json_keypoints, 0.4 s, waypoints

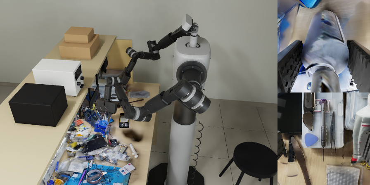R 514 -228 135, 43 10 -90, 20 -98 -1, 79. L 554 126 73, 6 33 -94, -98 18 0, 43. Camera 111 1552 1314, 12 -82 -56, -99 -14 0
{"right": {"points": [462.1, -239.6, 242.7, 504.0, -179.7, 135.5, 523.8, -276.8, 134.7]}, "left": {"points": [545.9, 85.9, 185.8, 522.6, 131.8, 72.9, 584.5, 120.3, 73.0]}}

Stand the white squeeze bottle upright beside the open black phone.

{"right": {"points": [461.0, -239.1, 242.1, 503.3, -179.1, 134.9, 523.2, -276.8, 134.4]}, "left": {"points": [521.6, 72.3, 226.7, 504.1, 117.3, 114.0, 553.6, 108.4, 114.0]}}
